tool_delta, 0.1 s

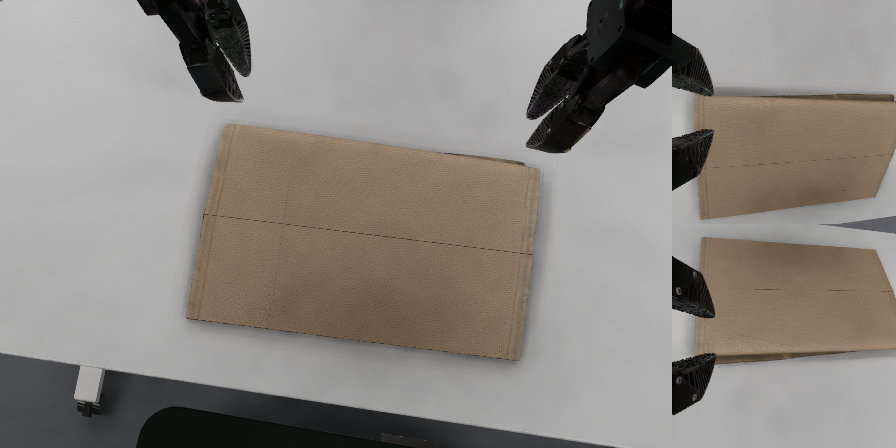R 191 733 324, -37 90 -23, 16 30 94, 34. L -96 733 372, 28 90 -33, -13 -31 -94, 33. Camera 841, 0 95 30, 100 0 0

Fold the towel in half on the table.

R518486457486500494501 L518516458514500506502
